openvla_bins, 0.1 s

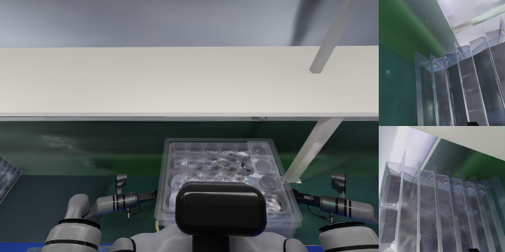R 372 277 755, -77 0 64, 49 64 59, 0. L -84 279 769, 90 -2 43, 34 -58 -74, 0. Camera 838, -1 -69 -72

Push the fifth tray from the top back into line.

129 128 128 128 128 128 0 126 128 128 128 128 128 0
